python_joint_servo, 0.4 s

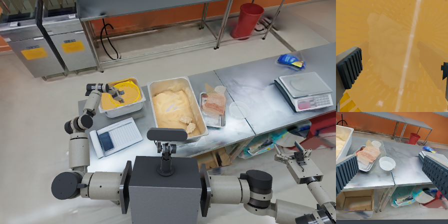R joints 158 27 136 119 117 -91 -151, 170 -523 442, 93 0 -36, 11 -96 26, 76. L joints -45 79 60 -23 28 -58 -117, 697 359 57, 47 -7 -88, -80 -47 -39, 57. Camera -183 1 1189, 56 0 -83, 3 -100 2
right.servo_j([2.760, 0.464, 2.376, 2.070, 2.043, -1.580, -2.635])
right.gripper.move(0.076)
left.servo_j([-0.777, 1.377, 1.040, -0.404, 0.490, -1.016, -2.038])
left.gripper.move(0.057)

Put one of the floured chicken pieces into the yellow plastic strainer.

left.servo_j([-0.790, 1.384, 1.046, -0.386, 0.484, -1.045, -2.026])
left.gripper.move(0.075)
